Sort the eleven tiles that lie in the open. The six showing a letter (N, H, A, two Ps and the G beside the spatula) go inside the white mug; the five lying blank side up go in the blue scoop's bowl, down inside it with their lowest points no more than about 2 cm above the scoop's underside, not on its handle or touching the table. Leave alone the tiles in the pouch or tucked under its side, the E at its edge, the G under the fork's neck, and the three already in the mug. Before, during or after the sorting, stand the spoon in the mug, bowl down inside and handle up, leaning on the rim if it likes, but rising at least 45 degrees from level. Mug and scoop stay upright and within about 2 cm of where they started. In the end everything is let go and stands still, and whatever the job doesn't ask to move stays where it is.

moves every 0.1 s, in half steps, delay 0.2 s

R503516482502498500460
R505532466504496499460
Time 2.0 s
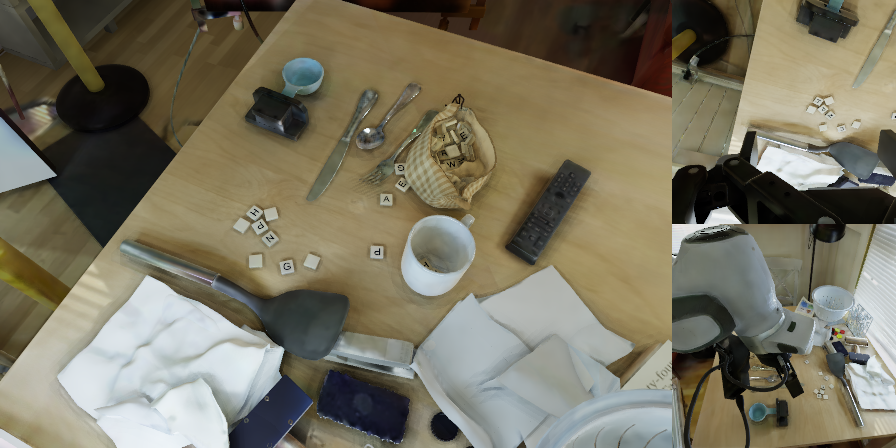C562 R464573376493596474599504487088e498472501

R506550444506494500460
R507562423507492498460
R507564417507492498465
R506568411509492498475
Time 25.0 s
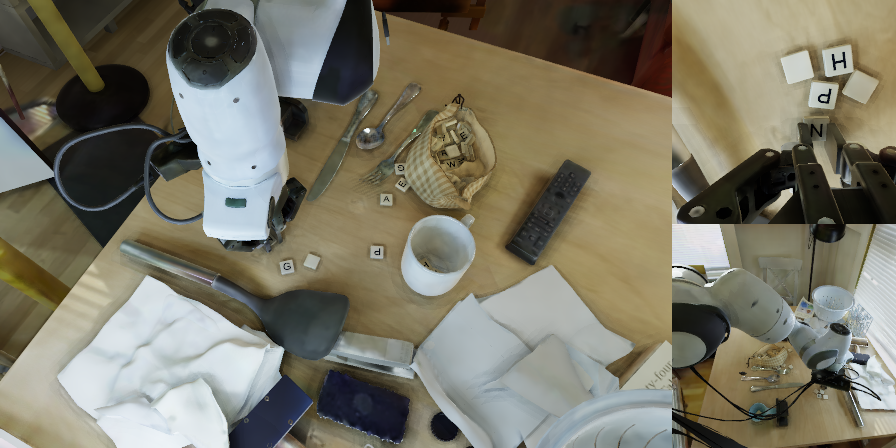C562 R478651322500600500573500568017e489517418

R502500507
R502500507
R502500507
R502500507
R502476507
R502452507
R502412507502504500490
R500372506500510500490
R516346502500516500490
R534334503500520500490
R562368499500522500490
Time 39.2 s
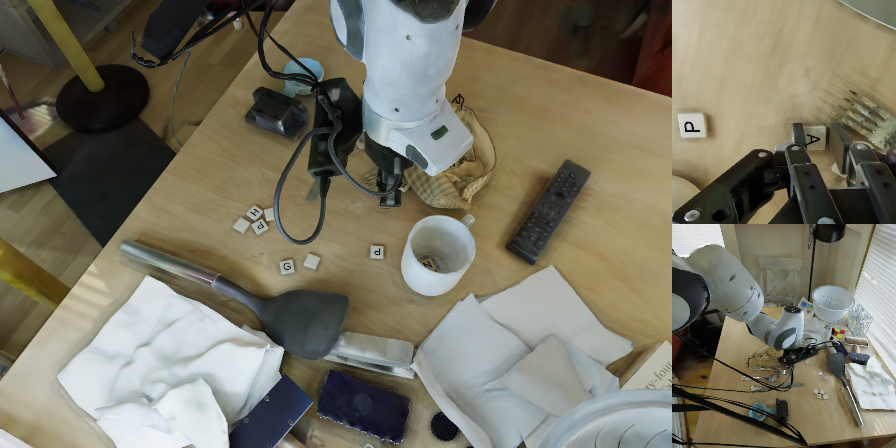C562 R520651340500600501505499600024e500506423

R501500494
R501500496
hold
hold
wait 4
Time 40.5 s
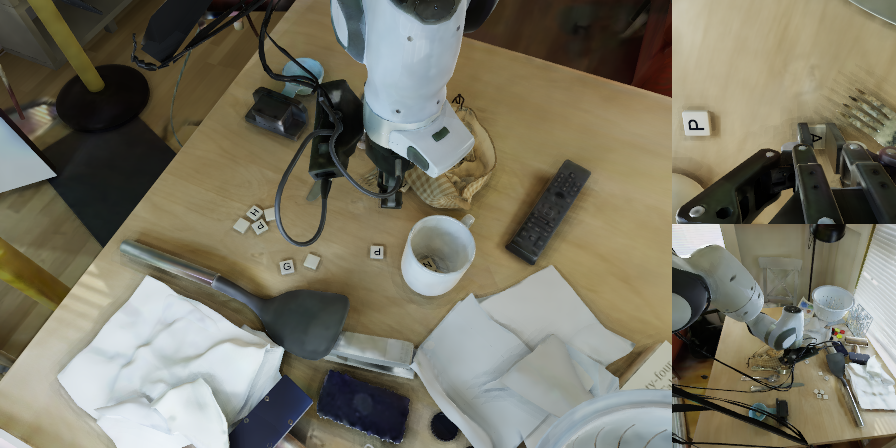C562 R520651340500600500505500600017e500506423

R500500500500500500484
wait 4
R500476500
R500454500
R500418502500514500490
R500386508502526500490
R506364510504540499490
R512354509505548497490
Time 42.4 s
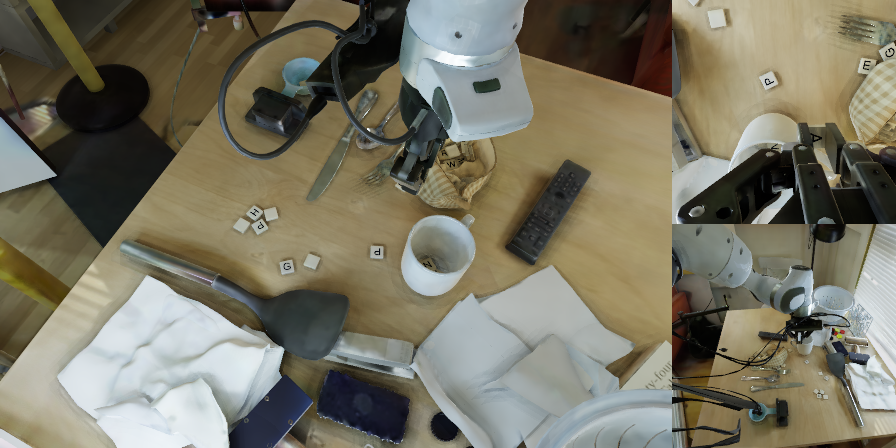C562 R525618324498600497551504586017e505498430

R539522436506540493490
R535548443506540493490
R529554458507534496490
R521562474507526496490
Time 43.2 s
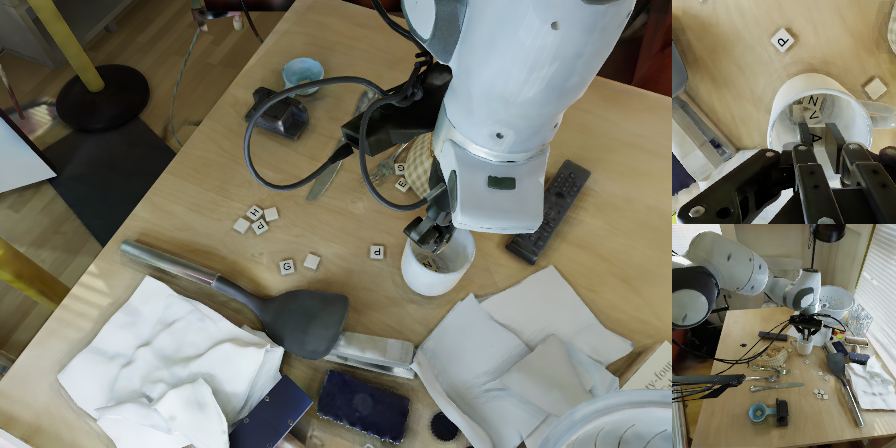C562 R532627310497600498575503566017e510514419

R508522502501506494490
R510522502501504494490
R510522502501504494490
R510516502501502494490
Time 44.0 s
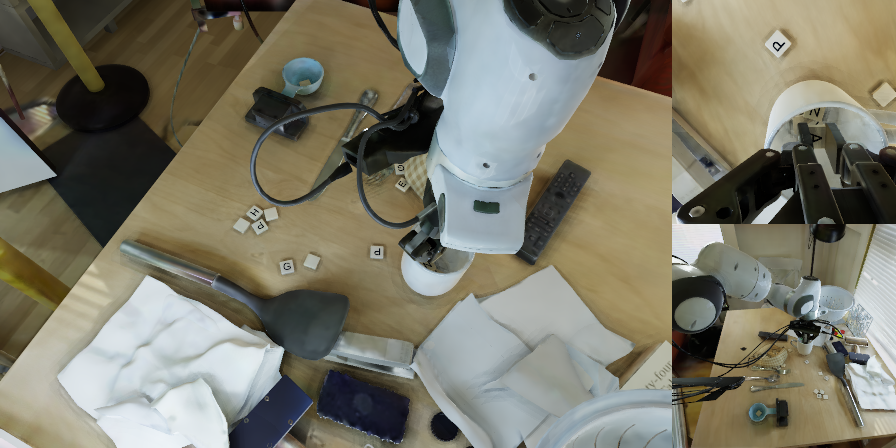C562 R532634310497600500576502565017e511518417

R508510502501504494490
R508506500501504494490
R508502500501502494490
R508500500501502494490
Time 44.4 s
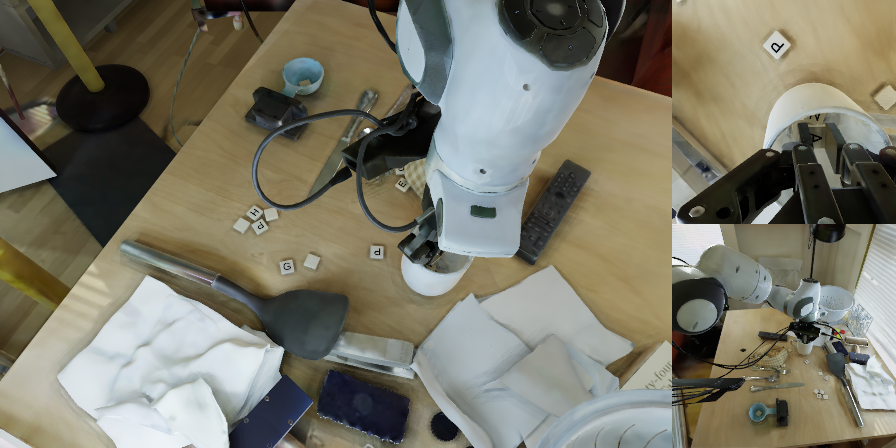C562 R532636310497600500576502565017e511519416

R510500502501502494490
R508502502
R506502501
hold
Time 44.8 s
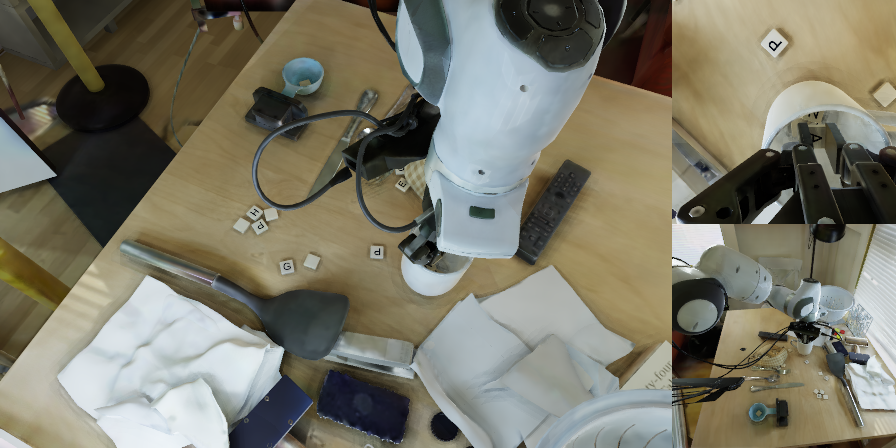C562 R533636310499600500577501563017e511520416

hold
hold
hold
hold
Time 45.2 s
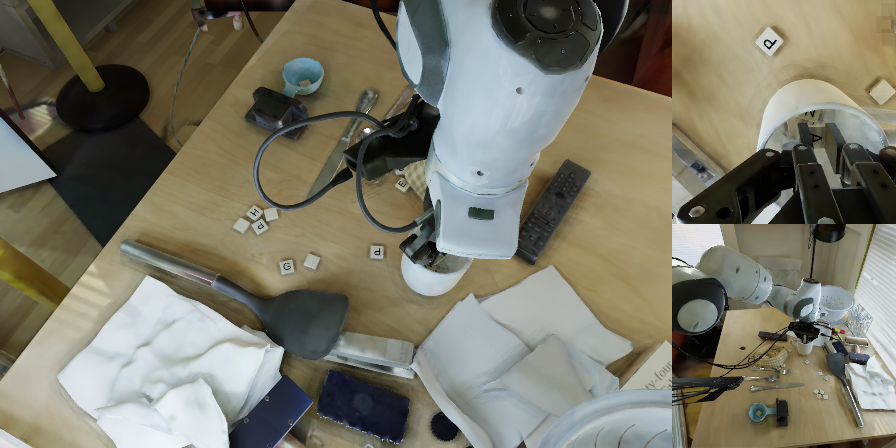C562 R533636311500600500578500563017e511520416

hold
hold
R500500502500500500514
R500500502500500500508
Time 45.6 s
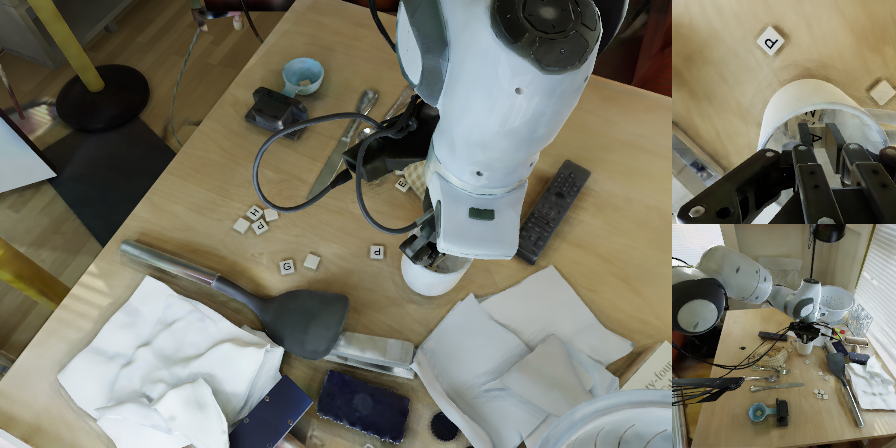C562 R533636310500600500577500564017e511520416

R500500502500500500508
hold
hold
hold
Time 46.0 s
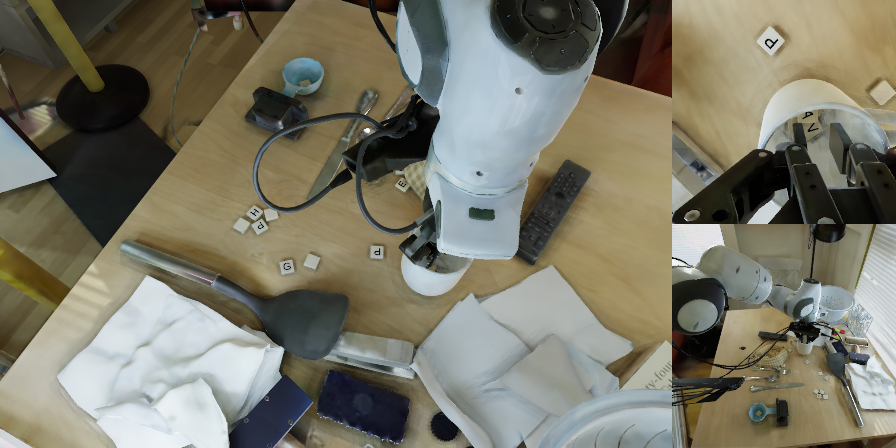C562 R533636310500600500577500564024e511520416

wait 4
R500478502
R500456502
R498422501
R497392503500496498500
R491390512499482496500
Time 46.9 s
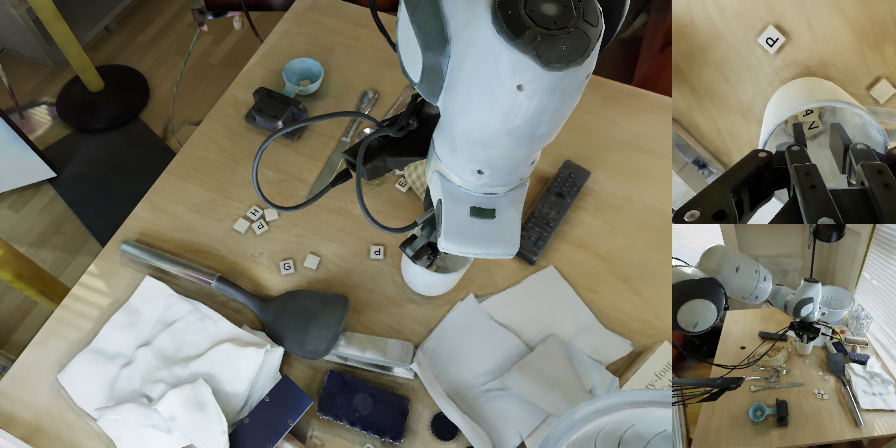C562 R533634310500600500577500564024e511519417

R482400520498468491500
R467434533499458487500
R454464544500454485500
R447490546500452484500
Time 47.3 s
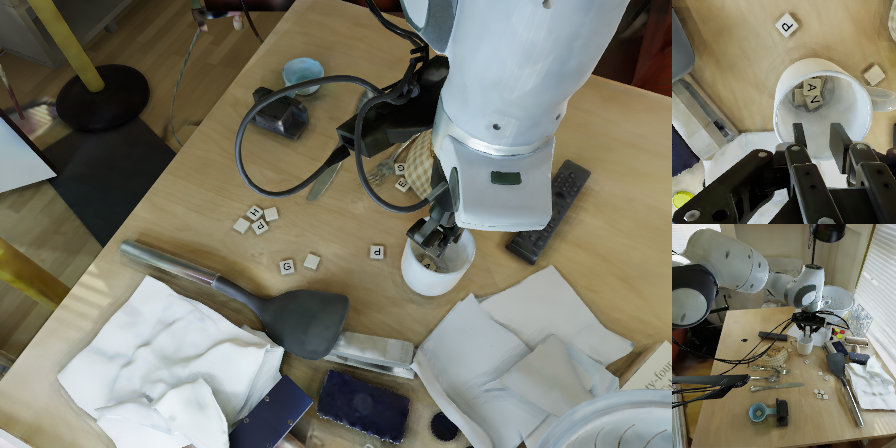C562 R532621308502600496570501571024e509513420

R447506544496452483500
R452516541494450482510
R457518540492450483510
R461520538492450483507
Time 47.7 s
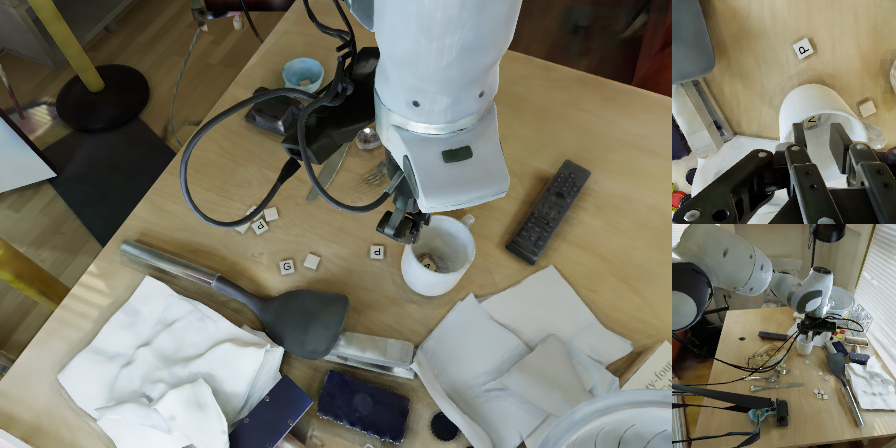C562 R523620311510600497552498586026e502508422

R466522535492450483500
R474526530492452483500
R481526524492456483500
R492524516493464486500
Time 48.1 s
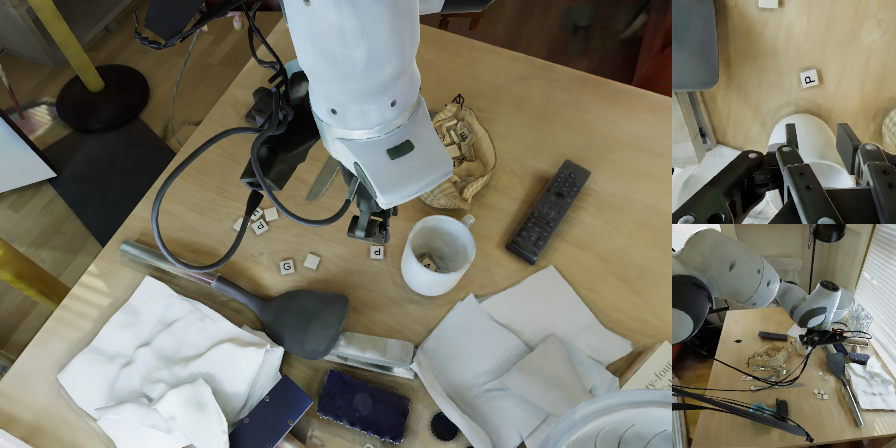C562 R516625315518598498528497596035e494508423

R500524508495474488500
R505522503494484490500
R510518501496490493500
R511514499495494495500
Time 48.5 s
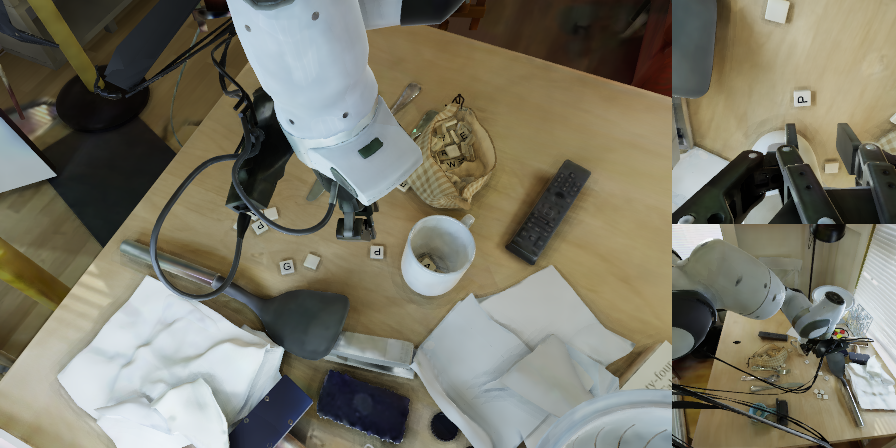C562 R512630318523597499511498599035e488509423

R509512498497496495500
R509512498
R507512498
R507508496
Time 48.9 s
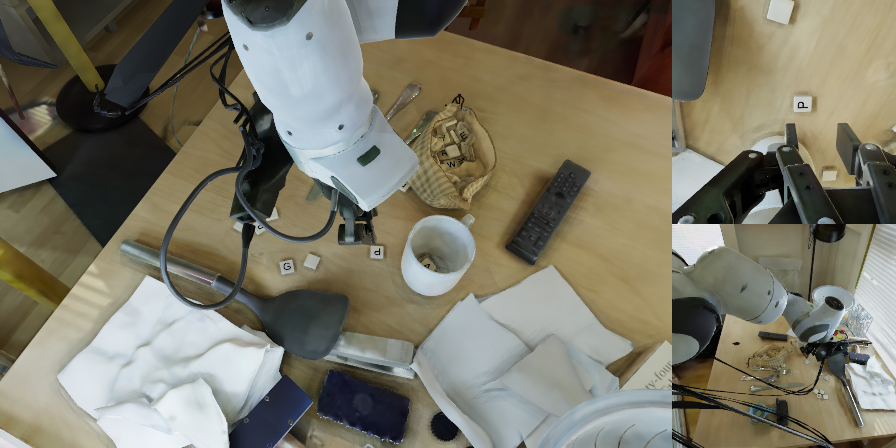C562 R512633319524597499508499600035e488511422

R505502495
R505498495
R505494495
R505492495
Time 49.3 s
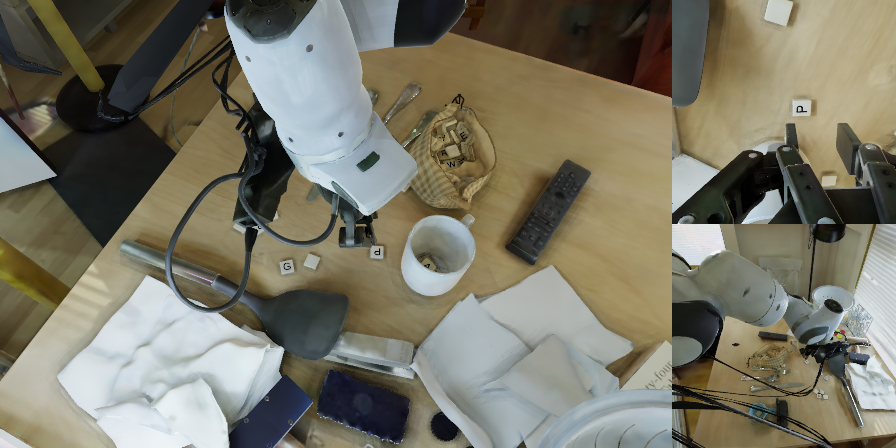C562 R512636319524597500508498600035e487512421

R505494495
R502496499
hold
hold
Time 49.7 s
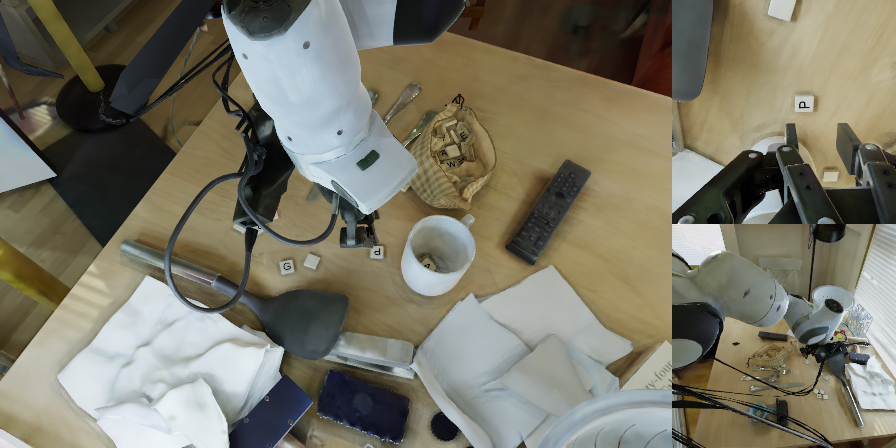C562 R513635318526597499508499600035e487512421

R504518499
R507534496
R512550495
R514558495
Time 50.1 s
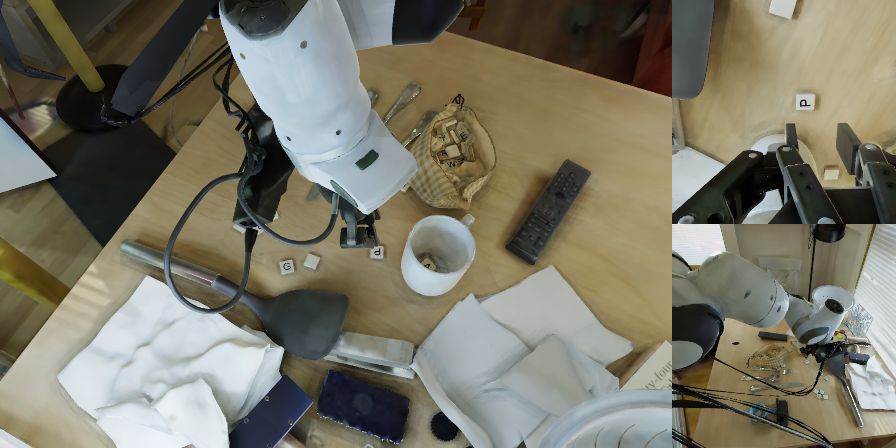C562 R513635318526596498508500600035e486512421

R510546492
R509542490
R505534487
R501526488
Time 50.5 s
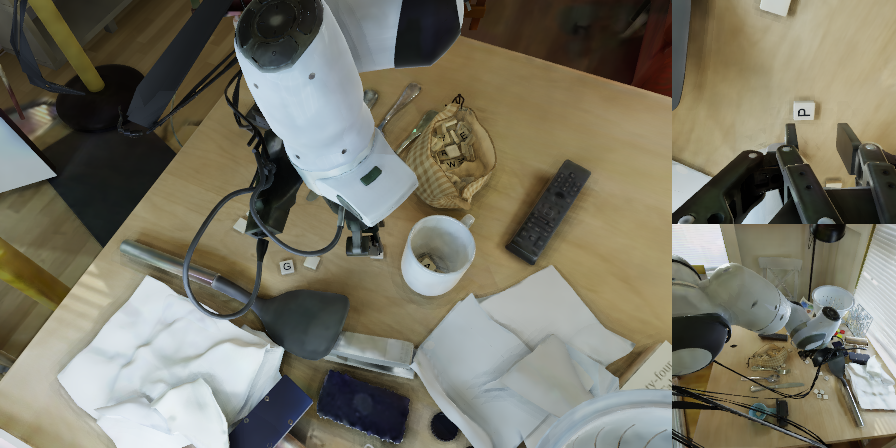C562 R516642319528596499508499600035e486516419

R501526488499498506500
R499524489499498506500
R499522489499498506500
R499522489500498506500
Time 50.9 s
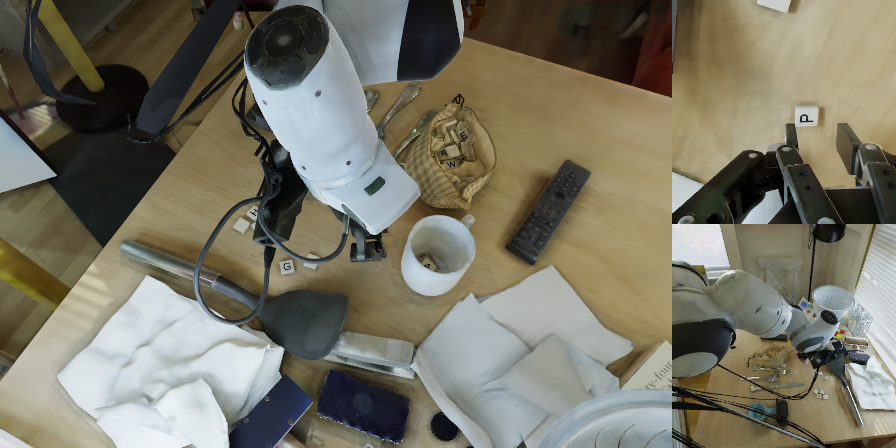C562 R517646319528596498508499600035e486518418

R498522491500498506500
R497518489500498506500
R496516491500498506500
R494516490500498508500
